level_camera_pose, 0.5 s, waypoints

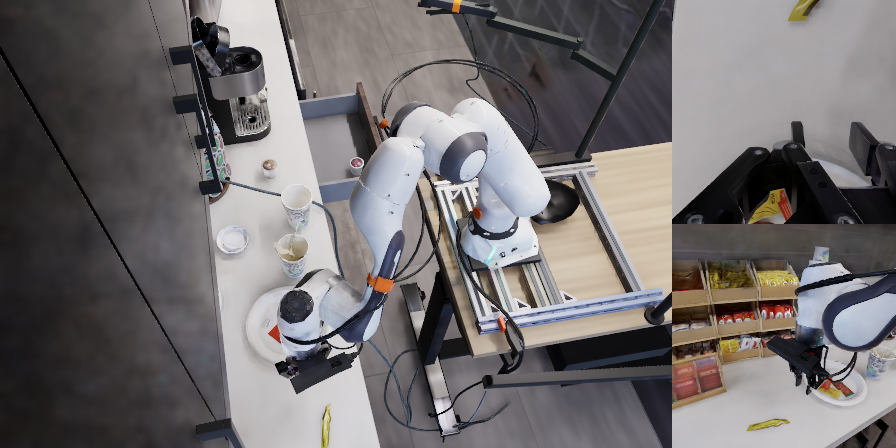R -75 1418 519, 0 100 -1, -89 -1 -45, 40. Camera 1484, 0 83 56, 100 0 0
R481854380500600499411499455040

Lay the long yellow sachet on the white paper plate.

R494857351500600500400500508040
